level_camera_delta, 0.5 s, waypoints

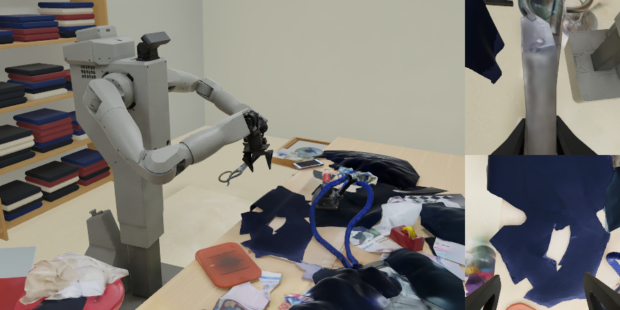R 118 671 1680, 23 97 -7, 92 -25 -29, 73. L 82 783 2033, -30 75 -60, -90 -1 44, 25. Base. Camera 881, 0 34 94, 100 0 0

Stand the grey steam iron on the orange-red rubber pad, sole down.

R503500505500500501502 L496510499500500501475
